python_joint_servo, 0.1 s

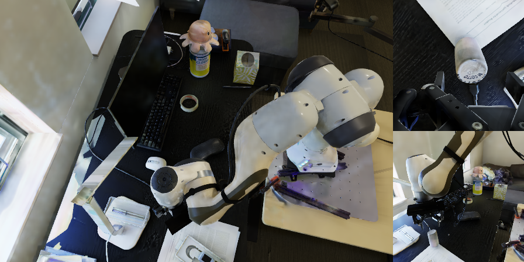R joints 50 26 -15 -113 10 139 74, 494 363 126, 0 1 -100, 68 73 0, 78. Camera 377 529 1102, 9 -45 -89, -98 -21 1
arm.servo_j([0.879, 0.461, -0.255, -1.981, 0.174, 2.428, 1.291])
arm.gripper.move(0.078)

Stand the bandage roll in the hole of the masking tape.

arm.servo_j([0.882, 0.469, -0.260, -1.973, 0.166, 2.424, 1.297])
